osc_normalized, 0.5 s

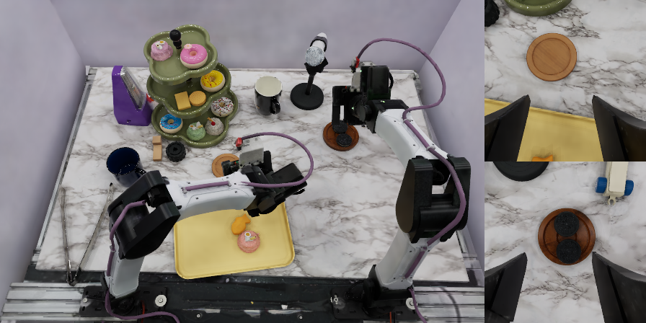R 477 -276 131, 71 4 -71, 5 -100 0, 75. L 307 17 94, 82 29 -50, 32 -95 -3, 71. Camera -165 16 955, 51 0 -86, 1 -100 0

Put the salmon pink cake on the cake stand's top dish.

[0.000, 0.000, 0.000, 0.000, 0.000, 0.000, -0.74, -0.453, -0.003, -0.033, -0.025, 0.167, -0.299, -0.70]
